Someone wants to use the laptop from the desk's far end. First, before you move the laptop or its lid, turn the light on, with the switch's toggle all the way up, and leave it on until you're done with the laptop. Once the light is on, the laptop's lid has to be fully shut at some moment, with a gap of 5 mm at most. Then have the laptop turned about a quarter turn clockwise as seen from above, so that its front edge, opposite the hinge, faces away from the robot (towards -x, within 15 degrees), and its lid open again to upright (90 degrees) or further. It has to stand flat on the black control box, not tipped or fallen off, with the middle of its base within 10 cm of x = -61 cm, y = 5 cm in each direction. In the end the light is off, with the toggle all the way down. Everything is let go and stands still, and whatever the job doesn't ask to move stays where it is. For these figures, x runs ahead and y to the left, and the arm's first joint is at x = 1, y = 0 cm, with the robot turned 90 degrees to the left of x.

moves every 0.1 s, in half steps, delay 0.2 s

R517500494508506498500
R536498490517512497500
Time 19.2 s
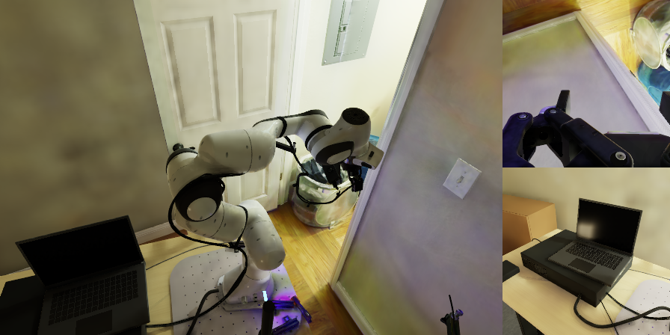C541 R593682444524593528483476595084e467625380

R571498478532524495500
R595498468544532492500
R620498459553542491500
R634498451559544490500
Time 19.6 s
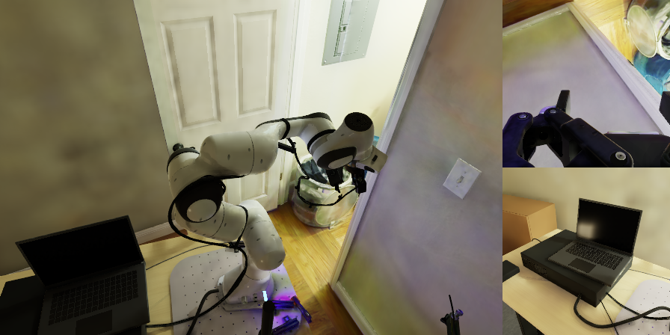C541 R598682442528590534488468594084e468625379

R643498450561546488500
R646498451563546487500
R646500455563546487500
R645500458563546487500
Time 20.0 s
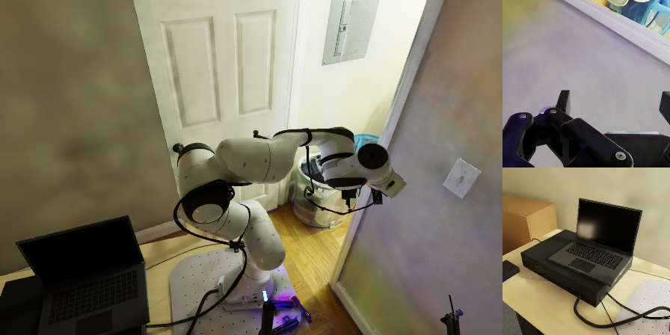C541 R617680435543574551506441580084e475621377

R647500457561546488500
R646492460559544490500
R615490469541532491500
R607486472537530491500
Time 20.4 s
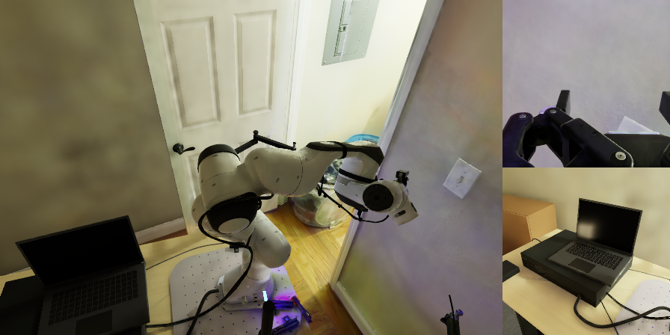C541 R637681428562551560518417552084e490618368

R581482479524522493500
R589480473530526491500
R573482477521520492500
R574484476521522492500
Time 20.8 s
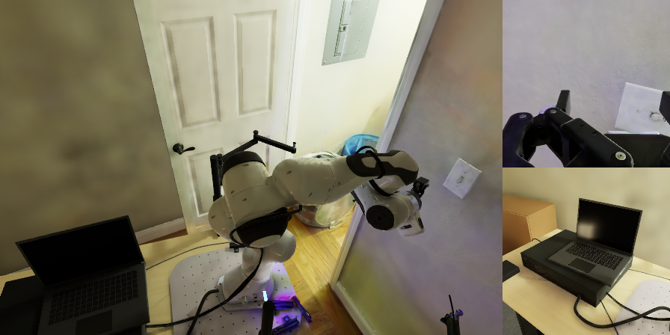C541 R650681425571537559522408532084e505618362

R576484479521520492500
R562486486515514493500
R546490491509510495500
R532492495502504496500
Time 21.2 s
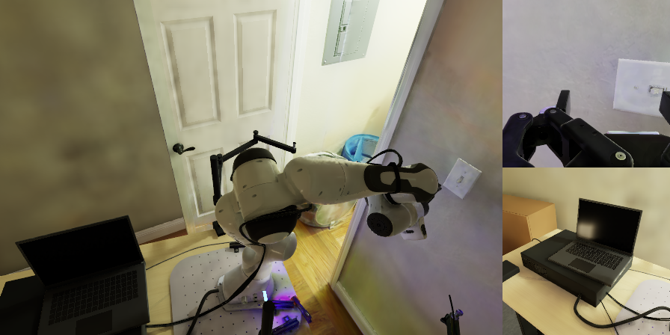C541 R658680421578528556522404518084e510617364

R522490498
R520490497
R517490497
R513492499
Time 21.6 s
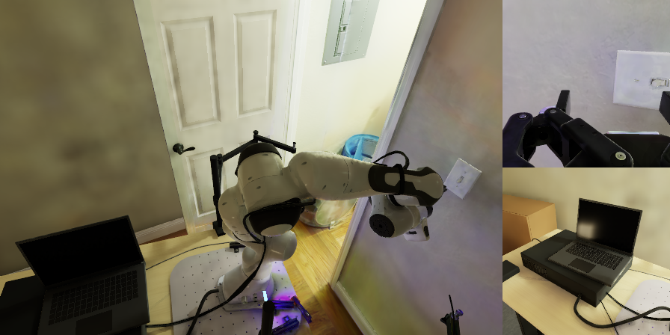C541 R661680421579527554522404516084e512616367

R509496499
R504498502
hold
hold
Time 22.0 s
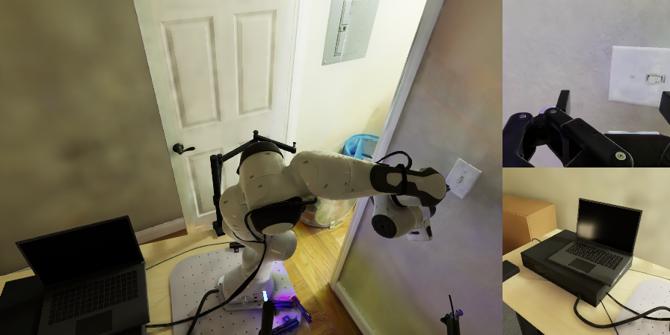C541 R663679420580526554521403515084e513616368

hold
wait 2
R517512508
R535526519
R554538530
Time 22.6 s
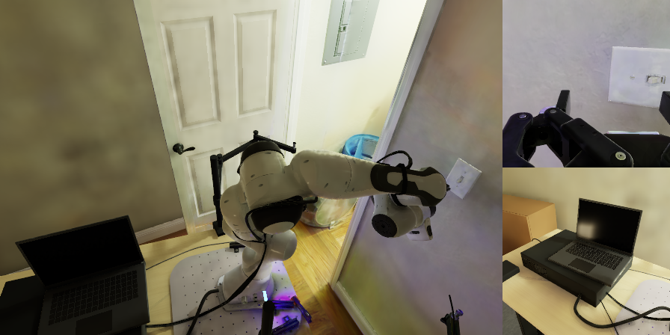C541 R663679421580526554521403515084e513616368

R569548540
R572544545
R571538543492500502500
R559528532495502503500
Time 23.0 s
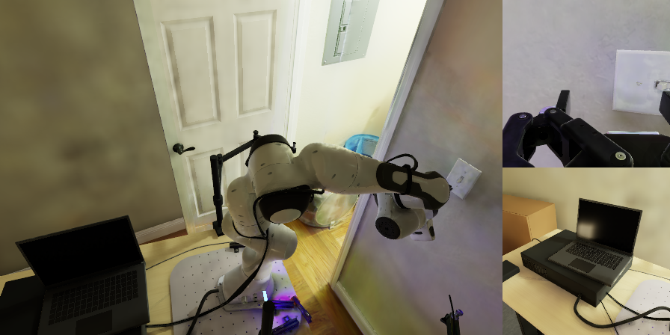C541 R668682425580523555519403513084e519614376

R548518520496502505500
R530512507499502506500
R517506501501502506500
R508504498503502505500
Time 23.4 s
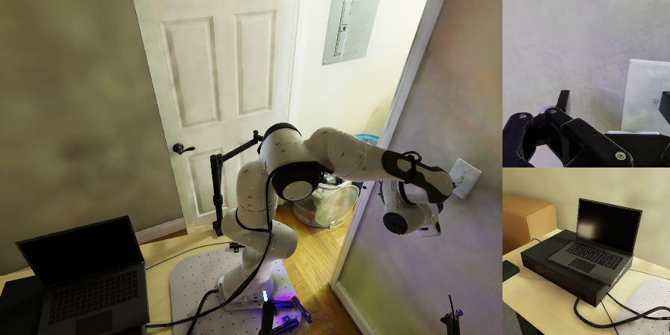C541 R675685430580524555518403516084e526614389

R502504496505502504500
R501504497505502504500
R499506498505502504500
R500500500
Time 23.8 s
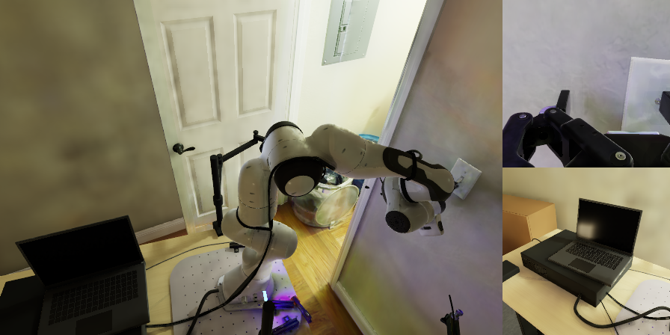C541 R678685430580525554518403517084e528614392

R498494501
R498486501
R498478501
R496472500
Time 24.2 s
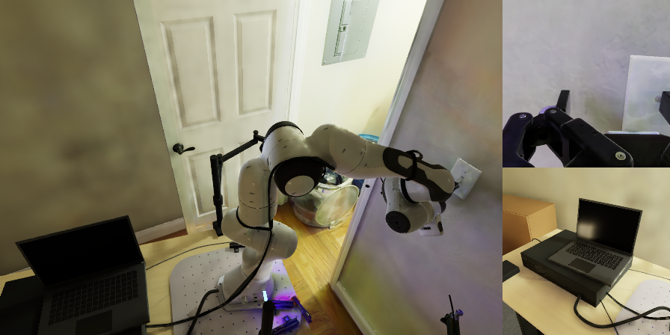C541 R678685430580525554520403515084e528614392

R493470500
R488468500
R488462500
R486456499
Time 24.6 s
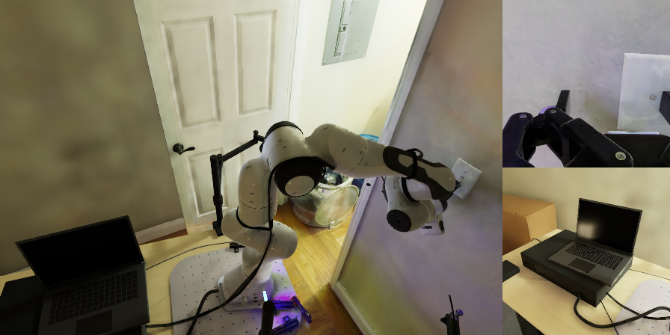C541 R678684430581525554520403515084e527614392

R483452499
R476450496
R471450494
R458446488
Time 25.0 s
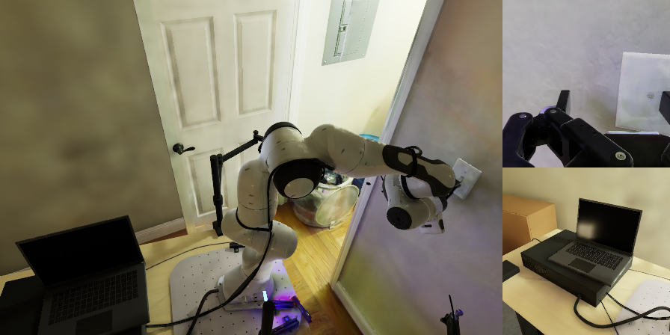C541 R678683429580527553522404516084e526614390

R445448482
R428450474
R415452468
R413454469
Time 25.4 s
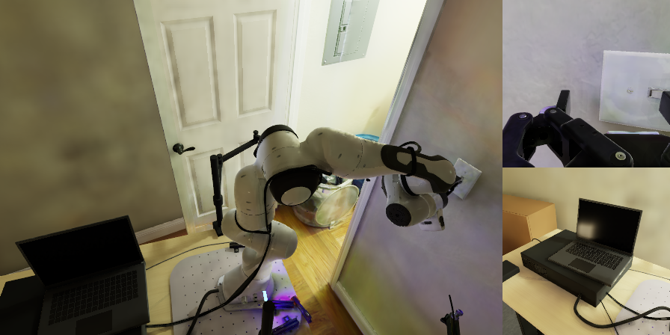C541 R675678428581526553521403514084e523614384

R416452474499494498500
R433464482499494498500
R450478491
R462490495
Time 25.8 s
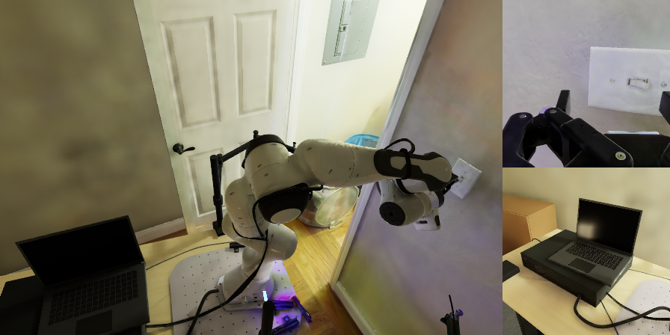C541 R668672424581526553522403514084e516615373

R470500497
R476502499
R479500496
R483498496
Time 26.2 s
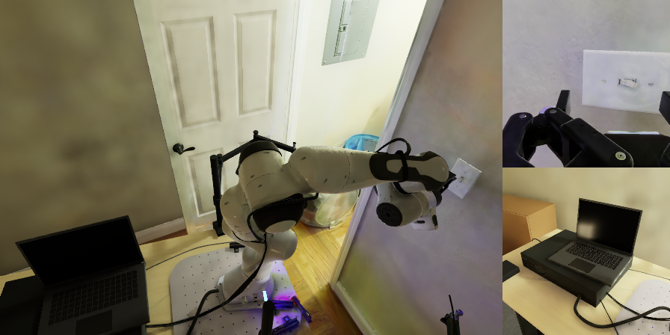C541 R665670424580525554521403513084e513616368

R488496496
R492498495
R496500498
hold
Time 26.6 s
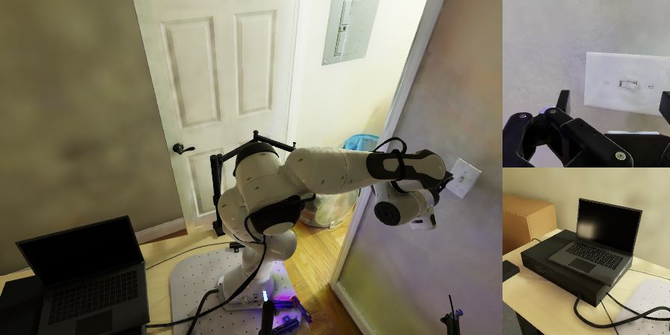C541 R663670423580526554521403515084e512616367

hold
hold
hold
hold
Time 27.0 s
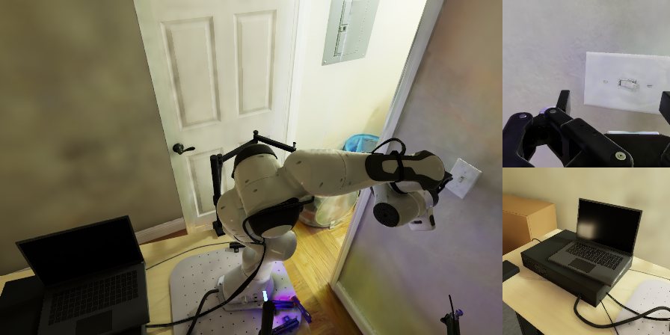C541 R662670423580525555521403515084e511617366

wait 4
R503488524500494496500
R502474546499488491500
R494444593500476484500
R491422630498466478500
R474394676500454469500
R460376703501446467500
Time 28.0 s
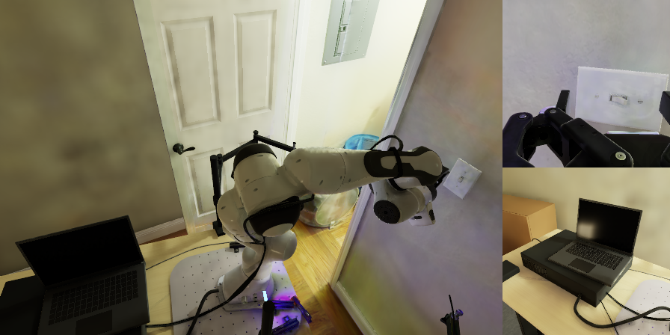C541 R661666430577523560516403517084e511616367

R436370717502442466500
R421368720502440466500
R399374714502438466500
R384378709502438466500
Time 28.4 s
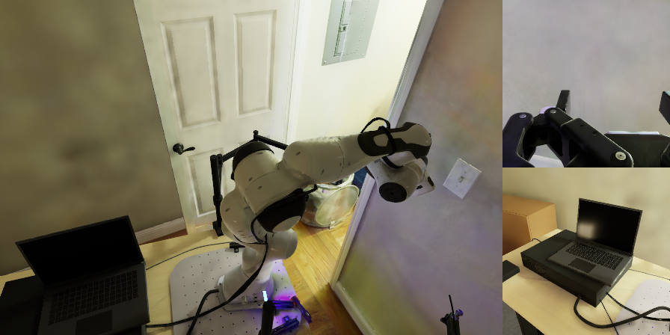C541 R654652456563513576497402519084e512616368

R364384698502438468500
R349388691502436468500
R331396676502436468500
R319400667502436468500
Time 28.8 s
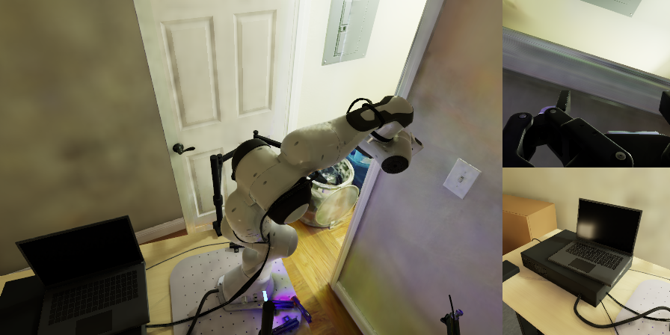C541 R632633492532503595472405512084e514615372

R304410651500436469500
R292414639500434469500
R280424623500434469500
R273430611500434469500
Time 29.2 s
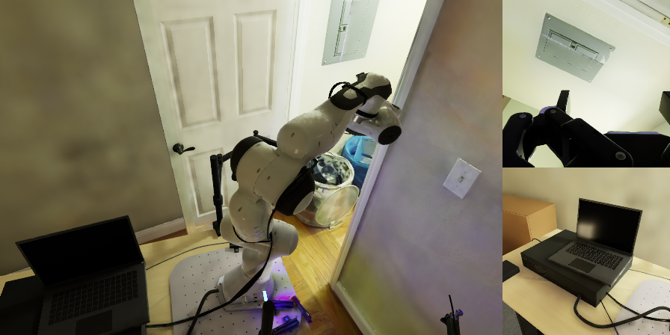C541 R607621515504501600457410502084e515614375

R264440593497434469500
R255448579497434469500
R249458562496432467500
R246464548496432467500
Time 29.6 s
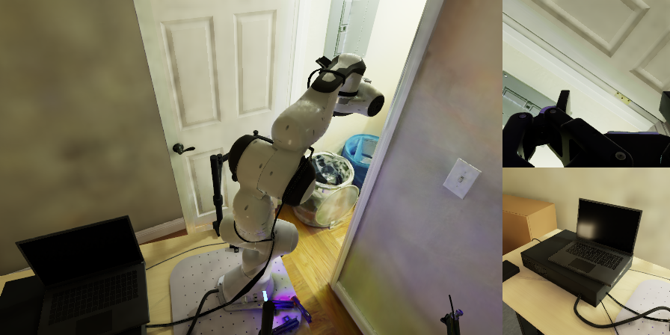C541 R566612534466505594444419484084e515613380

R243476528496432467500
R244482514495432465500
R243494493494432464500
R243500482494430464500
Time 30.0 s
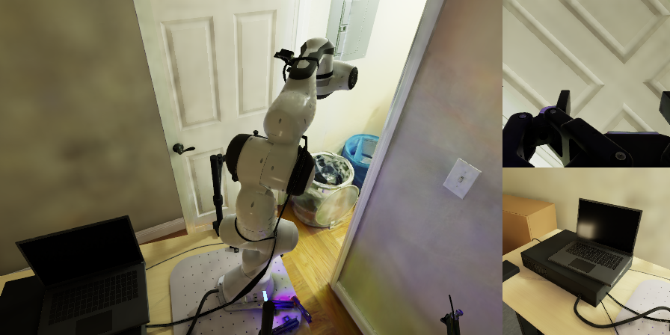C541 R525609540437516576440428466084e514612384

R245510464493430462500
R249518450493430462500
R256528434494430459500
R262534421494430459500
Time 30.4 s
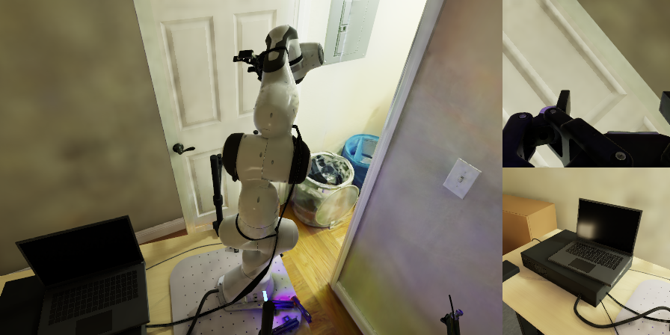C541 R489612538421531553442436450084e513612388

R269544407494430456500
R276550395495430454500
R287560382497430453500
R293564373499428452500
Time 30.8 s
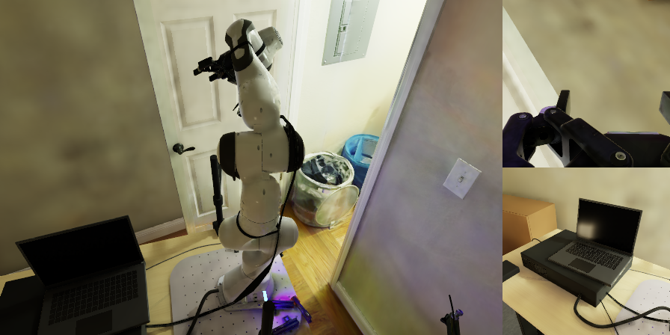C541 R447621523417553518451446431084e509612395

R305570361500428451500
R312574355500428451500
R322580347502428450500
R330584341504428449500
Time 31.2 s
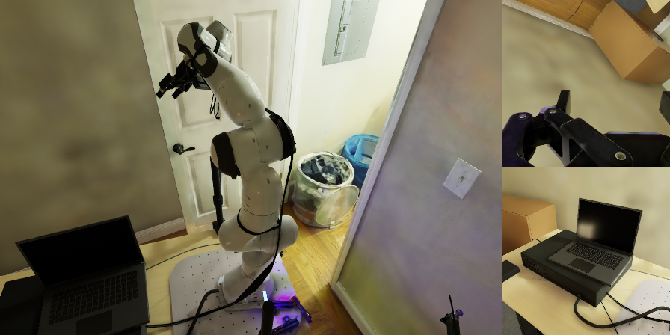C541 R418633505430572493463456419084e504612401

R340588335507428451500
R346590329510428452500
R356592323511430453500
R363594319514432454500
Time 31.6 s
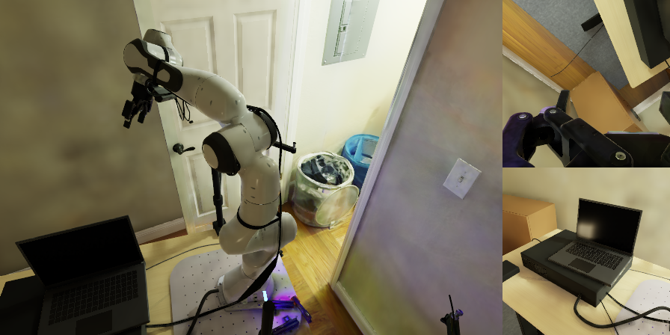C541 R389651476464590474486468406084e495615410

R376592320514434458500
R385592324514438461500
R405578345512448469500
R422566365509456473500
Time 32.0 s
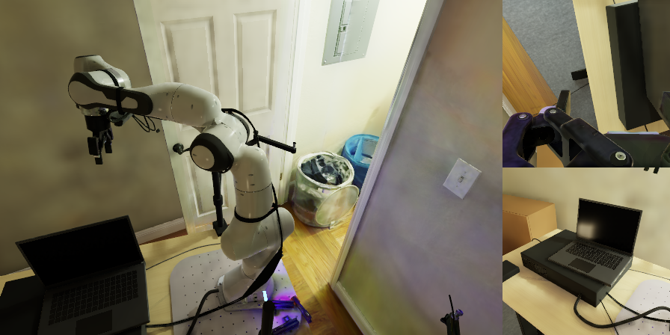C541 R370668447497597477512478403084e480621417

R445544402506468480500
R462526430503476486500
R477506462500486493500
R490492483498492497500
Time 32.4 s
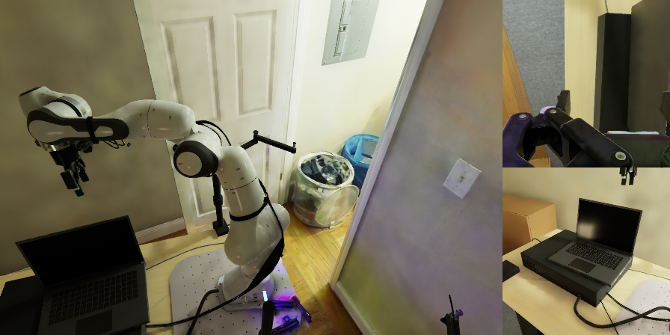C541 R359681425515598487531482407084e465629418

R497484495
R501480497
R502482496
R503484493
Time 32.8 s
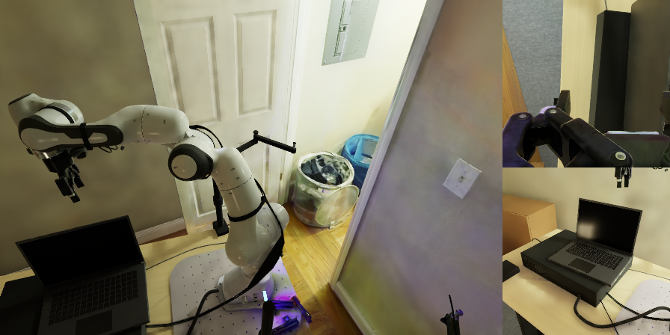C541 R356683423517598488534483408084e461632418

R500488493
R499494494
R498498497
hold
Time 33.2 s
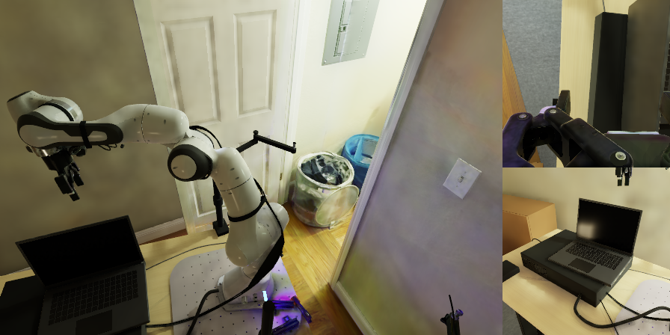C541 R357681422517598487534482408084e460633418

hold
hold
hold
hold
